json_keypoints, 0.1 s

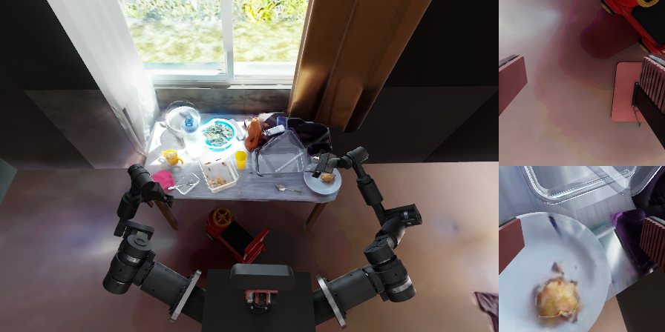R 659 -317 140, 52 15 -84, 84 -27 47, 86. L 376 470 151, 2 -1 -100, 1 -100 1, 86. Camera -144 41 1381, 53 0 -85, 2 -100 2
{"right": {"points": [596.6, -335.4, 241.3, 614.2, -302.6, 115.6, 703.0, -331.6, 164.8]}, "left": {"points": [372.6, 471.1, 270.5, 375.8, 417.6, 150.8, 375.2, 523.2, 150.2]}}

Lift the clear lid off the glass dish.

{"right": {"points": [613.2, -316.0, 237.3, 639.9, -288.5, 111.9, 725.6, -294.6, 173.3]}, "left": {"points": [372.7, 471.1, 270.5, 375.9, 417.6, 150.9, 375.3, 523.2, 150.2]}}
